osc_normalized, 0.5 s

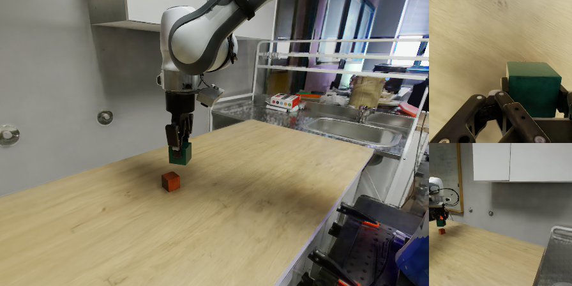R 580 191 114, 2 1 -100, -50 86 0, 51. Camera 119 557 370, 63 -69 -37, -73 -68 2

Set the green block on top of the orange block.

[0.055, 0.045, -0.001, 0.009, -0.002, -0.017, 0.75]
